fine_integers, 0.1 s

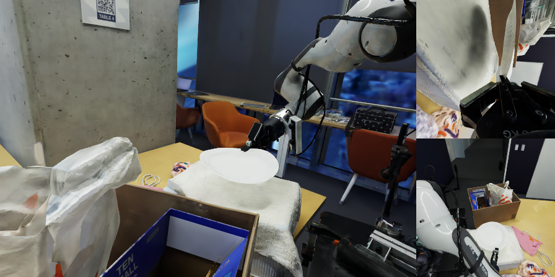R 606 -219 254, 32 87 -37, 10 36 93, 3. Camera 331 500 532, 48 -82 -31, -85 -52 6
60594,-21938,25440,3954,24053,16224,290

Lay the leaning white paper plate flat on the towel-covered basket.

61004,-24055,22654,3890,23809,16557,0
